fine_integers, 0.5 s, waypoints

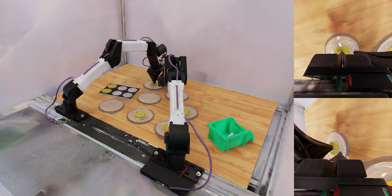R 528 102 26, 56 55 -62, 13 -80 -59, 0. L 540 153 32, 35 -8 -93, -24 -97 0, 0. Camera -532 -560 621, 71 51 -49, 59 -81 0
52754,10215,2587,-23702,840,-7953,0,53969,15280,3213,30267,-3723,5623,0

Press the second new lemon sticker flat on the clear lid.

51951,9526,264,-24287,863,-7511,28,53435,15544,1876,30405,-3734,5000,0
